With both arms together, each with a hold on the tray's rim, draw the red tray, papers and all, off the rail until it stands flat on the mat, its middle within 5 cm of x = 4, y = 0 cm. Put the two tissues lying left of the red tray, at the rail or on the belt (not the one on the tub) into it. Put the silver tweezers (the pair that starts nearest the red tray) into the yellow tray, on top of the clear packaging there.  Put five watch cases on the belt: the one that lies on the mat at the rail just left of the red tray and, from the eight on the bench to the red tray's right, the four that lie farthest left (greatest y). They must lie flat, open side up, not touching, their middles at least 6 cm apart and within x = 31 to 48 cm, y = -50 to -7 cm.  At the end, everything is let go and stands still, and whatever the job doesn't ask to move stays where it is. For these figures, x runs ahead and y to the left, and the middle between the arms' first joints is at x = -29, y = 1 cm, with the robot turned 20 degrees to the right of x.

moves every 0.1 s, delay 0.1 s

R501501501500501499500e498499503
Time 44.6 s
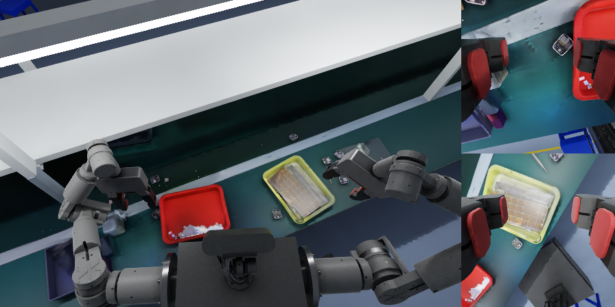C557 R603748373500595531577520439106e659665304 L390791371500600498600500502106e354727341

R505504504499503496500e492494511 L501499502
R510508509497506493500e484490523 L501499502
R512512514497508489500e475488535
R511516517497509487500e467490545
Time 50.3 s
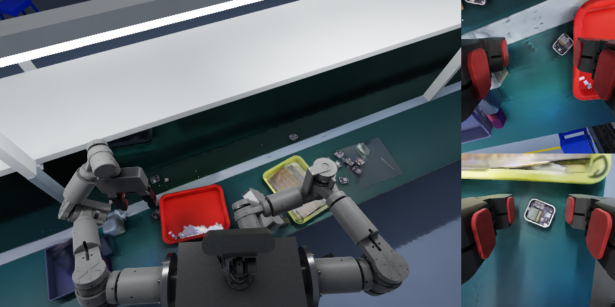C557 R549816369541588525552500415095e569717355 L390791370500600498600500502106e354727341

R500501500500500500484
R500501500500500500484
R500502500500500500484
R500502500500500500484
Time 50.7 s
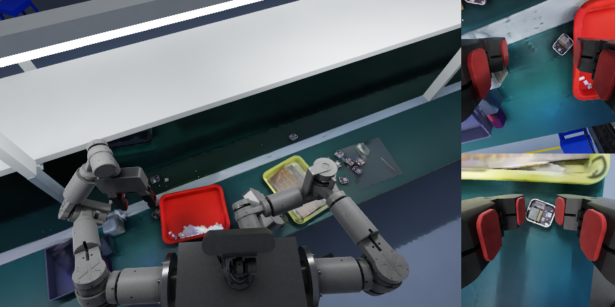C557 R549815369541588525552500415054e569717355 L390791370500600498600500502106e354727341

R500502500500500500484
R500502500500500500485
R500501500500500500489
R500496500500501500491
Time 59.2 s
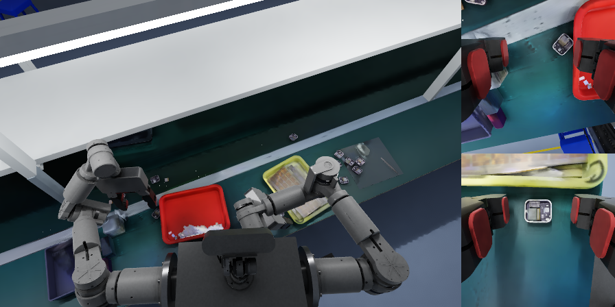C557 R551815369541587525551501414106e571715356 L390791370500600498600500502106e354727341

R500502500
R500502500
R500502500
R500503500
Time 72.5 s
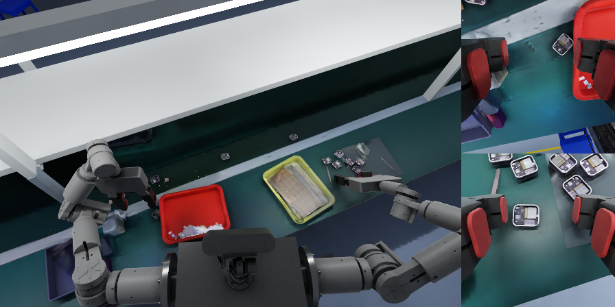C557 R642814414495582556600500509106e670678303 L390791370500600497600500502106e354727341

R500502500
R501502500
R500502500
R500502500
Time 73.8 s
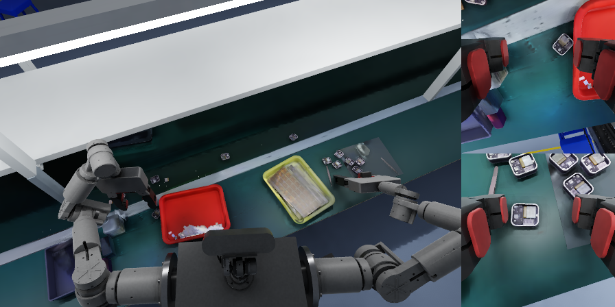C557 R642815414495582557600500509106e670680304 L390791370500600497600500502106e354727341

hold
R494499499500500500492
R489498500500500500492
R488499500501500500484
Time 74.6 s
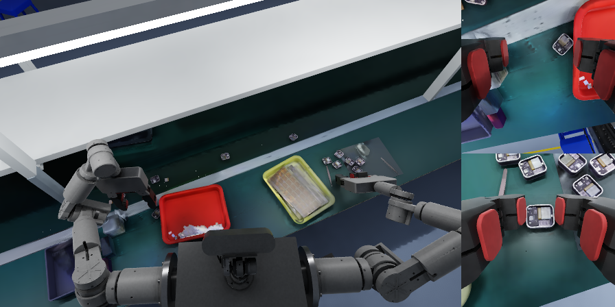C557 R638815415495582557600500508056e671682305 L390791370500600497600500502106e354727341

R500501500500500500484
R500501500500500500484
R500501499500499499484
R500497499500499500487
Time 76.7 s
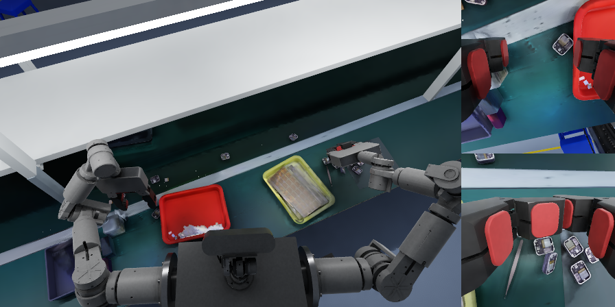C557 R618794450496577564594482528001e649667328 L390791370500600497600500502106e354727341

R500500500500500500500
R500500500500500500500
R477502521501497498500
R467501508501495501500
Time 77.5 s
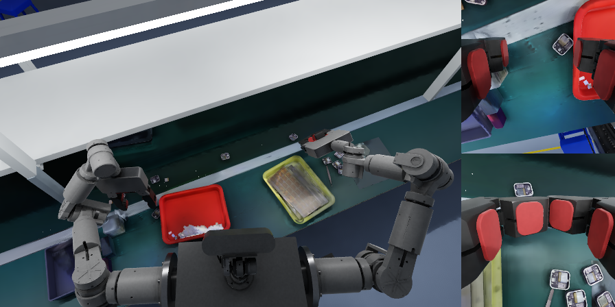C557 R595796461490575565590480538001e637673342 L390791370500600497600500502106e354727341

hold
hold
R505500497499502501540
R510501493499503502540
R512501491500503503540
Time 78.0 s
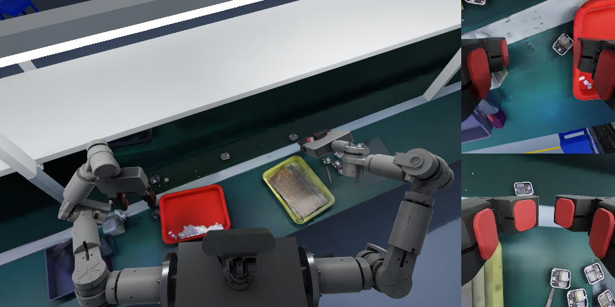C557 R595796461490576565591481537024e637672342 L390791370500600497600500502106e354727341

R509500494500502502514
R509501494500503502526
R510501492500503502500
R510501491500503502509
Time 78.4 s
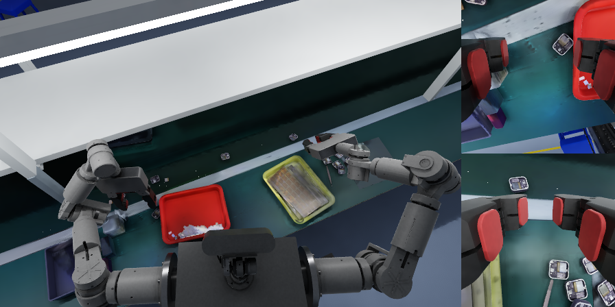C557 R599796458490575565593484534054e642673339 L390791370500600497600500502106e354727341

R512501492500504503500
R512501492500503503500
R512501492500503502511
R509501493500503502507
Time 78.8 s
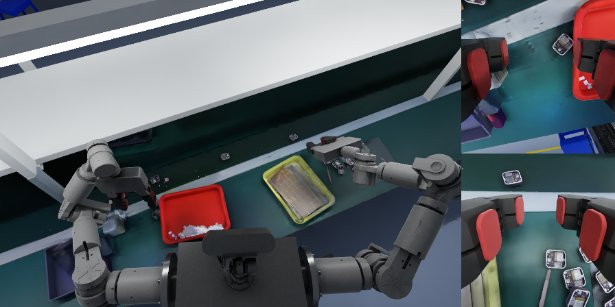C557 R605797454490575565595487529062e647674335 L390791370500600497600500502106e354727341

R509500493500503502500
R512500492500503502511
R512501492500503502506
R512501491500504503500
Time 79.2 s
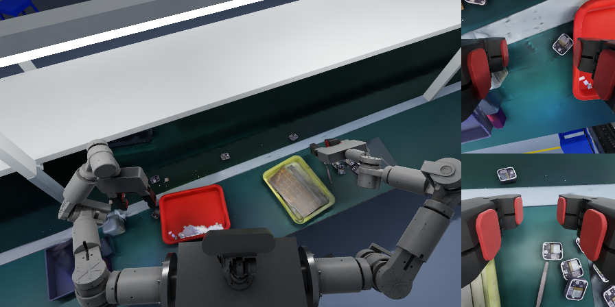C557 R608797452490575566596490526064e651675332 L390791370500600497600500502106e354727341

R512501491500504503512
R512501492500503502505
R510501492500503502500
R511501492500504503510
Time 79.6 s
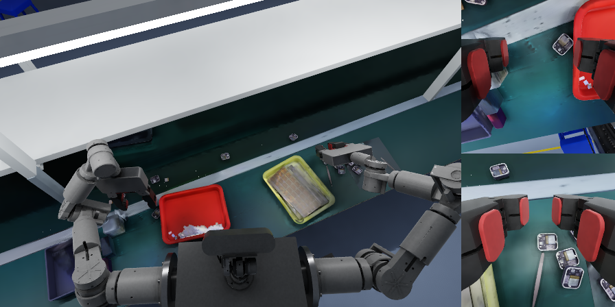C557 R613797448491575566598493521046e656676328 L390791370500600497600500502106e354727341

R512501492500503503508
R512501491500503502500
R512501491499504502507
R512501491499504503509
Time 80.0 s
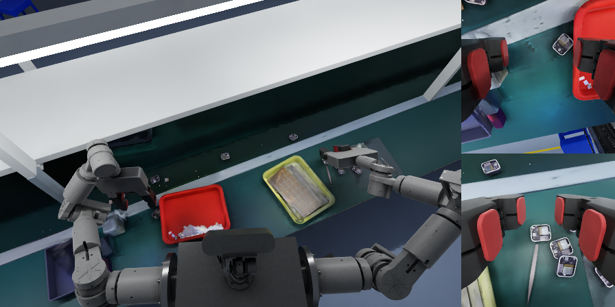C557 R619798444492575566599497515060e660678323 L390791370500600497600500502106e354727341

R511501491500503503500
R511501492500503502506
R510503492500503502510
R511504491500503503500
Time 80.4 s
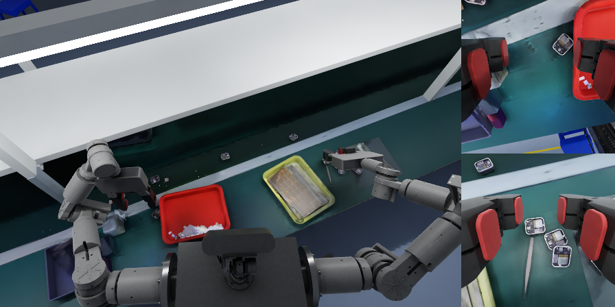C557 R624798441492575566599501511057e663679319 L390791370500600497600500502106e354727341

R511504491500503503507
R511504491500504502509
R510503491500504502500
R511504490500503503506
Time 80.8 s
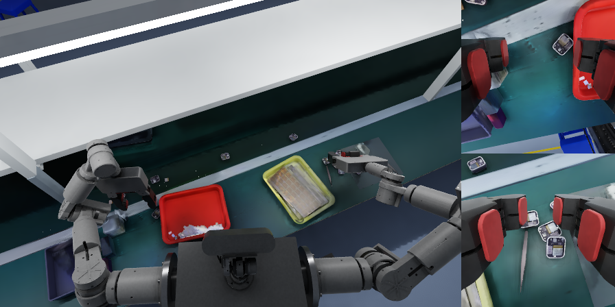C557 R628799438493575566600505506051e667681314 L390791370500600497600500502106e354727341

R510504492500503503509
R508506493e503502494
R507508492499501501505
R505506494500501501511
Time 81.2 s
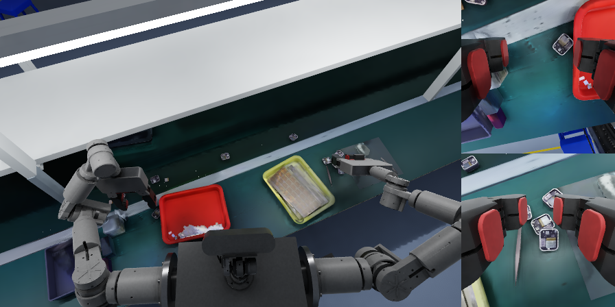C557 R633801435493574566600507502057e669683310 L390791370500600497600500502106e354727341

R504506495
R505506494
R504506495500501500510
R504505496
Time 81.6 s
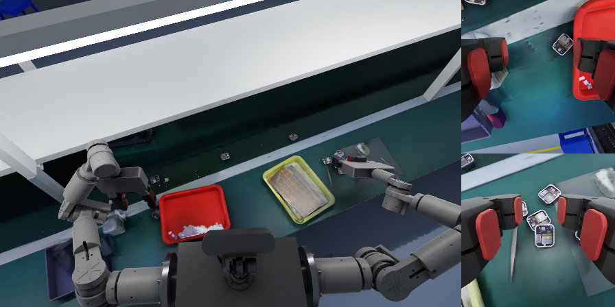C557 R635803433493574567600508501061e671685308 L390791370500600497600500502106e354727341

R503505496
R503505496499500501511
R503504496
R502503497
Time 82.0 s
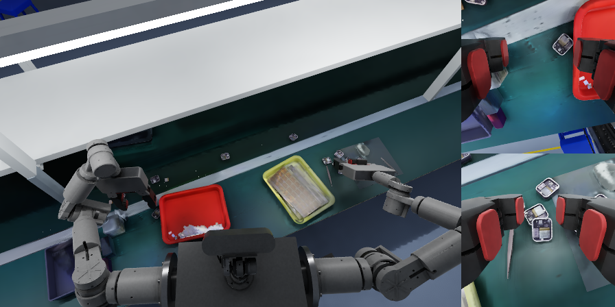C557 R636806430493575566600509500050e672686306 L390791370500600497600500502106e354727341

R501503498500501500513
R500503498
R501503498
R501503498500500500510
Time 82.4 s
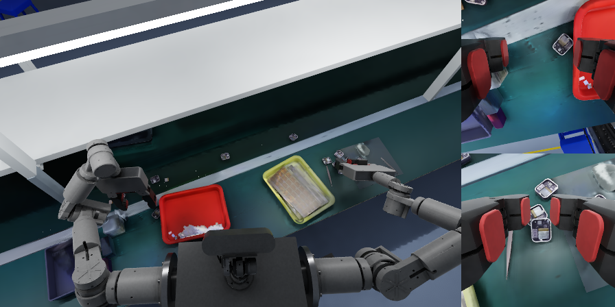C557 R636805431494574567600509500052e672687306 L390791370500600497600500502106e354727341

R501503498
R501503498
R500503498500500500512
R500503499
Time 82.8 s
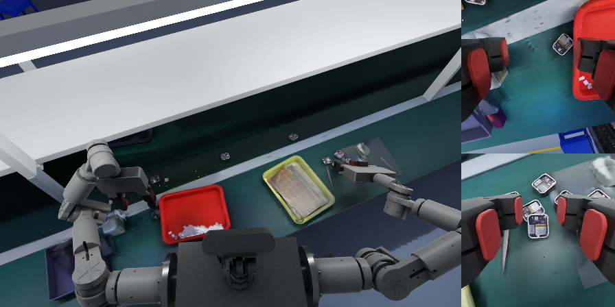C557 R637807430494574567600508500063e673688305 L390791370500600497600500502106e354727341

R501503499
R500503498500500501508
R500502498
R500503498e499497502
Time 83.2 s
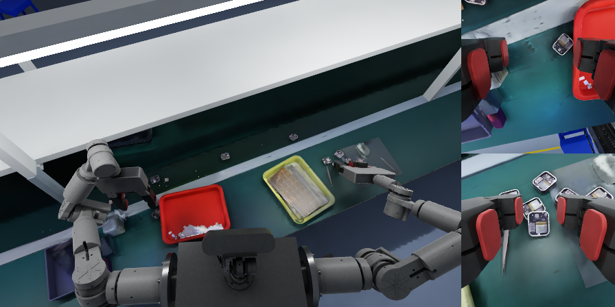C557 R637808429493574567600509500054e673689305 L390791370500600497600500502106e354727341

R500503499500500500509e499497503
R500502499500500500508
R500502499
R500502499499500500506
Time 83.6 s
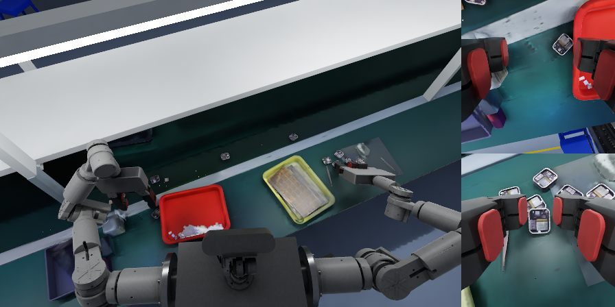C557 R637809428493574567600509500050e673689305 L390791370500600497600500502106e354727341

R500501499499500500509
hold
hold
R500501500500500500511
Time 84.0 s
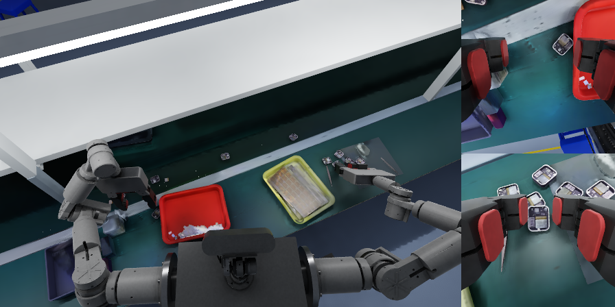C557 R637810428493575566600509500056e673688305 L390791370500600497600500502106e354727341

hold
hold
R500500500500500500510
hold
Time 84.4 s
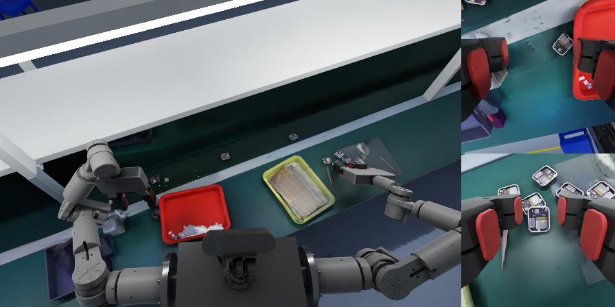C557 R637810428493575566600509500062e673688305 L390791370500600497600500502106e354727341

hold
R500499500500500500509
hold
hold
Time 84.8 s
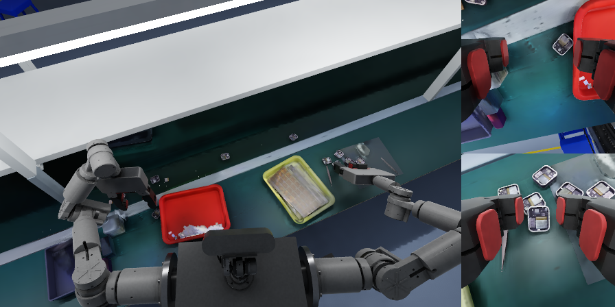C557 R637810428493575566600509500051e673688305 L390791370500600497600500502106e354727341

R500500500500500500511
hold
hold
R500500500500500500510
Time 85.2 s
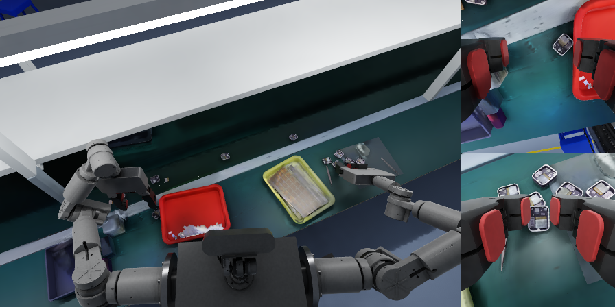C557 R637810428493575566600509500052e673688305 L390791370500600497600500502106e354727341

hold
hold
R500500500500500500509
hold
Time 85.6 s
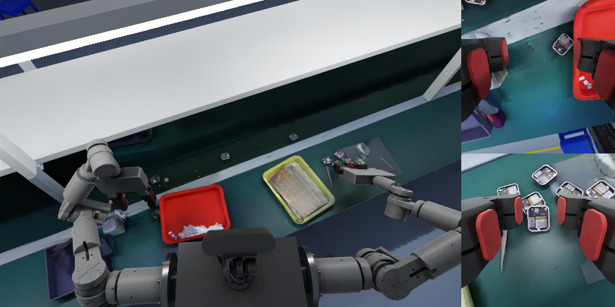C557 R637810428493575566600509500064e673688305 L390791370500600497600500502106e354727341

hold
R500500500500500500509
hold
hold
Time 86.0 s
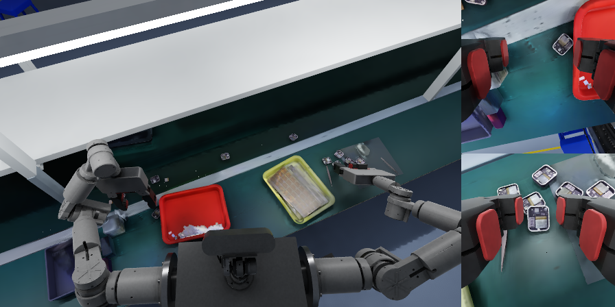C557 R637810428493575566600509500062e673688305 L390791370500600497600500502106e354727341

R500500500500500500509
hold
hold
R500500500500500500510
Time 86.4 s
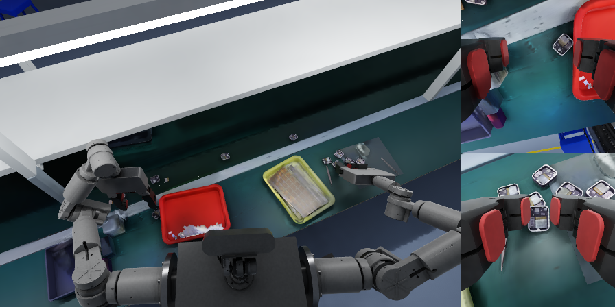C557 R637810428493575566600509500053e673688305 L390791370500600497600500502106e354727341

hold
hold
R500500500500500500510
hold
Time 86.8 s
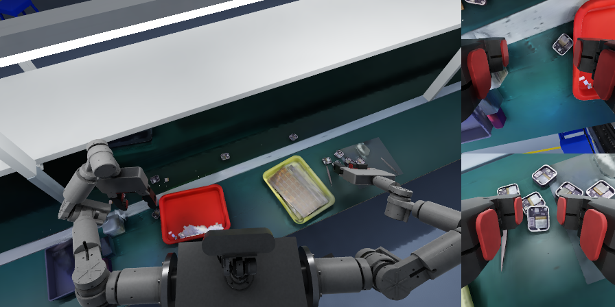C557 R637810428493575566600509500063e673688305 L390791370500600497600500502106e354727341

hold
R500500500500500500511
hold
hold
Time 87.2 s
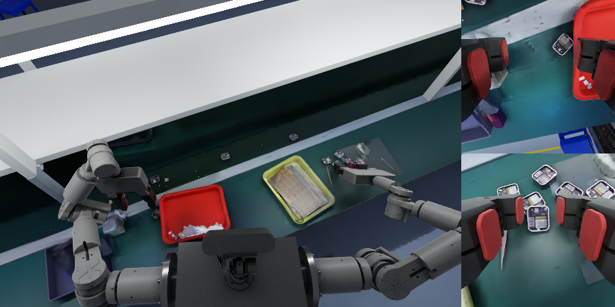C557 R637810428493575566600509500051e673688305 L390791370500600497600500502106e354727341

R500500500500500500516
hold
R500500500500500500505
R500500500500500500515
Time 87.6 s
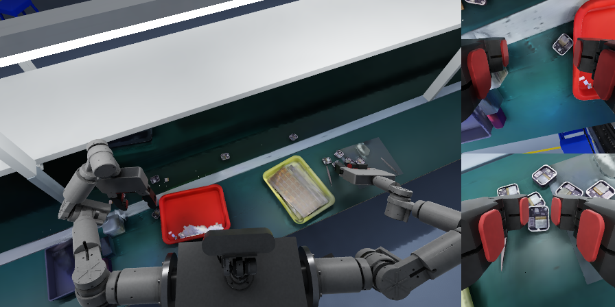C557 R637810428493575566600509500054e673688305 L390791370500600497600500502106e354727341

hold
hold
R500500500500500500513
hold
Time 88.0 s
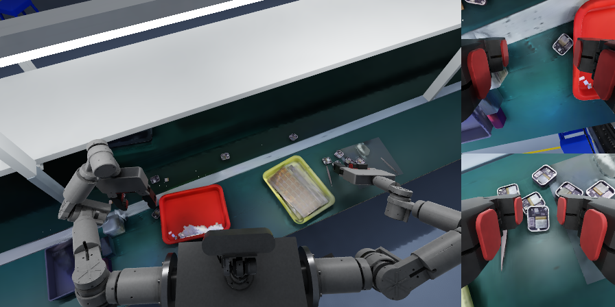C557 R637810428493575566600509500062e673688305 L390791370500600497600500502106e354727341

hold
R500500500500500500510
hold
hold
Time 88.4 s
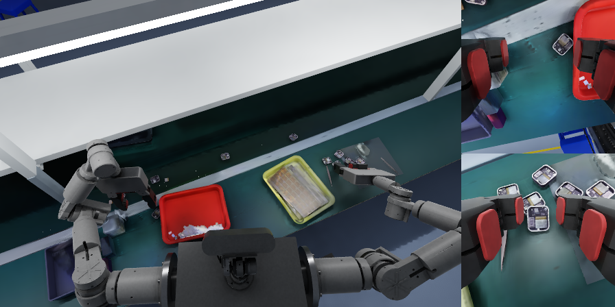C557 R637810428493575566600509500052e673688305 L390791370500600497600500502106e354727341

R500500500500500500510
R500500500500500500505
hold
R500500500500500500511
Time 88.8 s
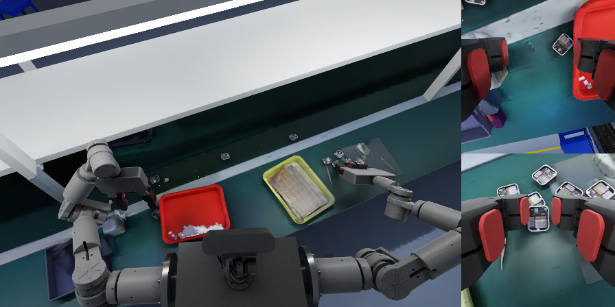C557 R637810428493575566600509500044e673688305 L390791370500600497600500502106e354727341

R500500500500500500507
hold
R500500500500500500509
R500500500500500500505
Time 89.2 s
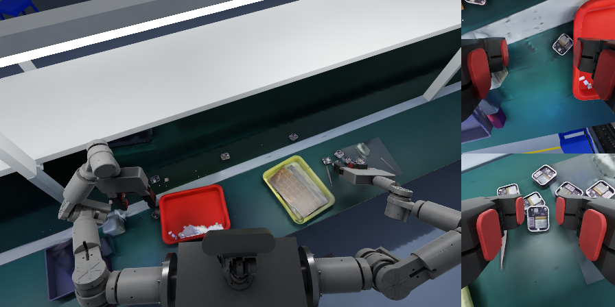C557 R637810428493575566600509500061e673688305 L390791370500600497600500502106e354727341

hold
R500500500500500500508
R500500500500500500508
hold
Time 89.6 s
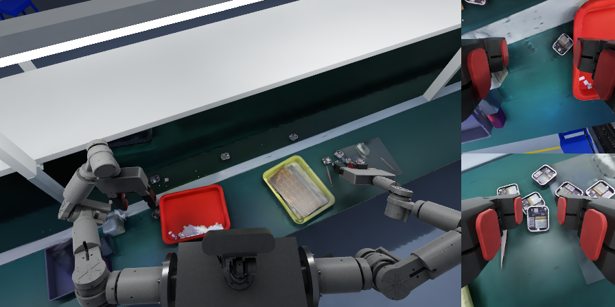C557 R637810428493575566600509500057e673688305 L390791370500600497600500502106e354727341

R500500500500500500506
R499500500500500500511
hold
hold
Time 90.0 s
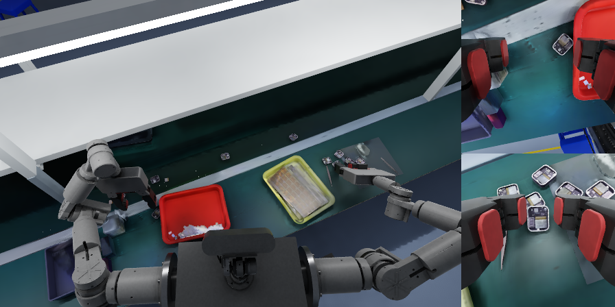C557 R637810428493575566600509500051e673688305 L390791370500600497600500502106e354727341

R500500500500500500510
hold
hold
R500500500500500500512
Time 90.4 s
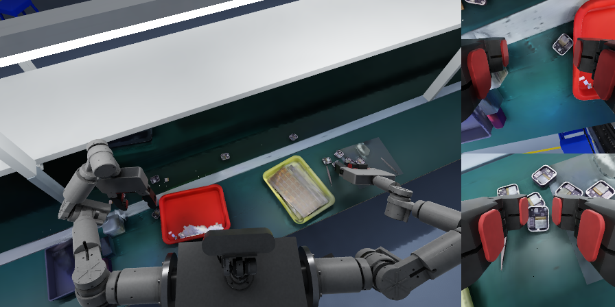C557 R637810428493575566600509500055e673688305 L390791370500600497600500502106e354727341

hold
R500500500500500500505
R500500500500500500511
hold
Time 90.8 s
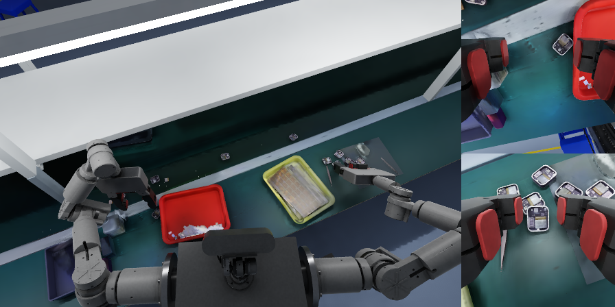C557 R637810428493575566600509500057e673688305 L390791370500600497600500502106e354727341

R500500500500500500507
R500500500500500500510
hold
R500500500500500500506
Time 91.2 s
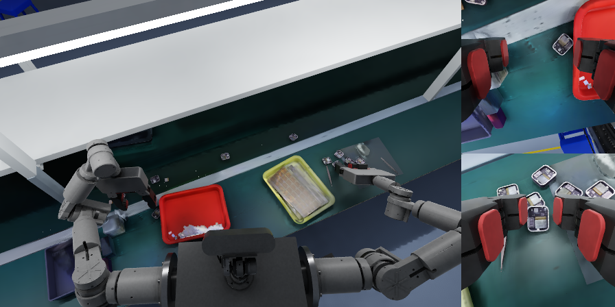C557 R637810428493575566600509500050e673688305 L390791370500600497600500502106e354727341

R500500500500500500511
hold
hold
R500500500500500500512
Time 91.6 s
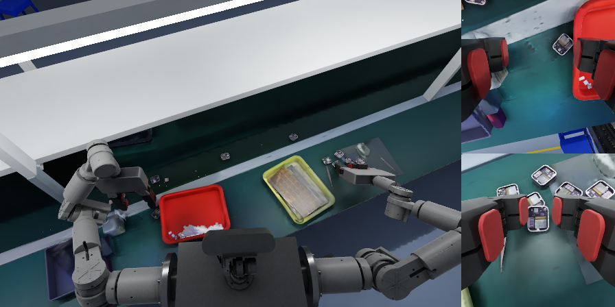C557 R637810428493575566600509500055e673688305 L390791370500600497600500502106e354727341

hold
R500500500500500500505
R500500500500500500509
hold
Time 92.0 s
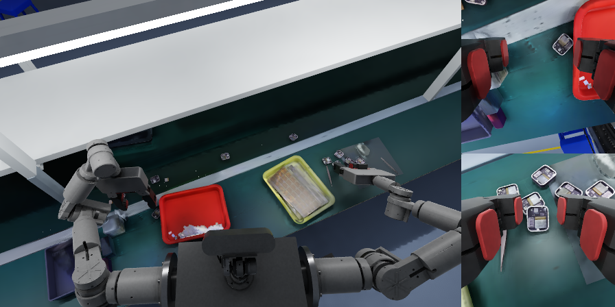C557 R637810428493575566600509500059e673688305 L390791370500600497600500502106e354727341

R500500500500500500505
R500500500500500500512
hold
hold
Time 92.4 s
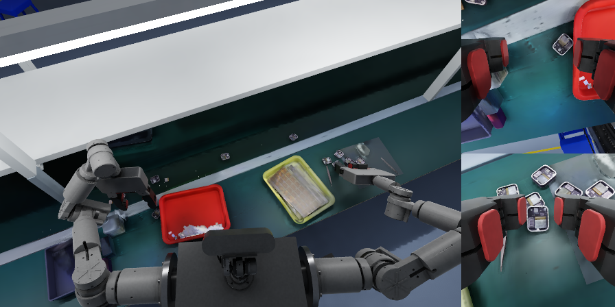C557 R637810428493575566600509500051e673688305 L390791370500600497600500502106e354727341

R500500500500500500509
hold
R500500500500500500505
R500500500500500500511
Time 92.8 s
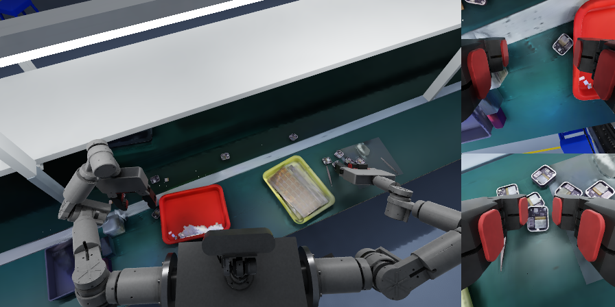C557 R637810428493575566600509500056e673688305 L390791370500600497600500502106e354727341

hold
R500500500500500500505
R500499500500500500540
R500498500500500500540
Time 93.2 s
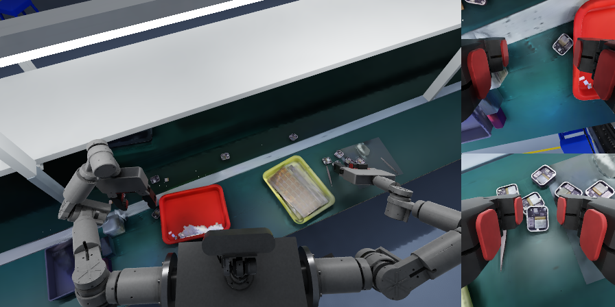C557 R637810428494575566600509500064e673688305 L390791370500600497600500502106e354727341

R500498500500500500527
R500498500500500500508
hold
hold
